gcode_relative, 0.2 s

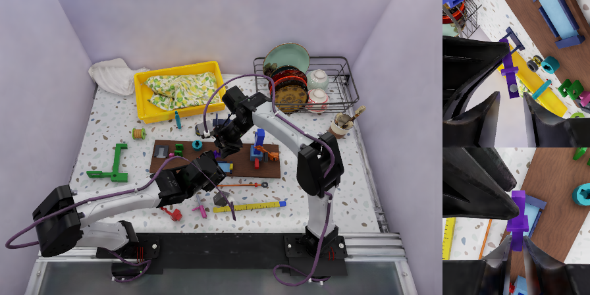R 282 3 129, -27 60 -75, 94 32 -8, 12. L 253 43 159, 65 -42 -63, -32 60 -73, 29. Camera -159 8 966, 49 -1 -87, 0 -100 1

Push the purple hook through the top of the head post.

T1 G91 G1 X-3.8 Y2.8 Z2.9 A0.3 B0.2 C0.4 S0.0
T2 G91 G1 X-0.6 Y1.1 Z-2.4 A0.3 B0.2 C0.1 S31.8
